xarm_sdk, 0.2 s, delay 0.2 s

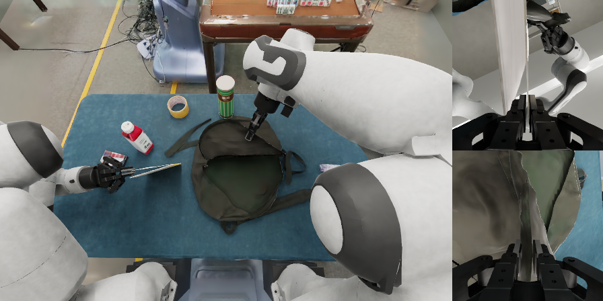R 477 -92 186, -45 35 -82, -75 35 56, 11. L 344 307 186, 9 -97 22, 90 17 39, 3. Camera 130 -28 851, 40 3 -92, 1 -100 -2
right.set_servo_cartesian([477.3, -92.1, 186.2, 145.9, 5.9, -119.1])
right.set_gripper_position(111)
left.set_servo_cartesian([343.6, 307.2, 185.5, 61.1, 63.3, -21.0])
left.set_gripper_position(34)

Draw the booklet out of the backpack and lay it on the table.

right.set_servo_cartesian([472.2, -93.1, 182.9, 147.4, 6.8, -119.3])
right.set_gripper_position(0)
left.set_servo_cartesian([296.8, 296.8, 152.8, 77.2, 48.2, -8.6])
left.set_gripper_position(0)
